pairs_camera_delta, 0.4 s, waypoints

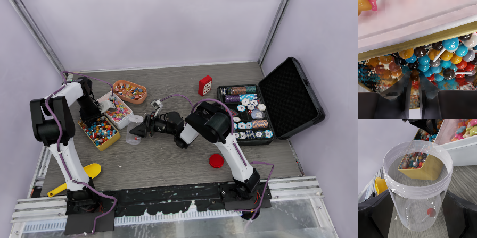R -193 43 944, -97 -19 12, 16 -21 96, 64. L -430 22 1023, 2 55 83, 44 75 -50, 12. Camera 894, -2 -54 -84

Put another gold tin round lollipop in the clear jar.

R: position x=+0 y=+0 z=-1 rotation rx=+0.1 ry=-0.2 rz=+0.0 grip=-41 | L: position x=+28 y=-45 z=-66 rotation rx=+11.1 ry=-6.3 rz=-8.4 grip=-12
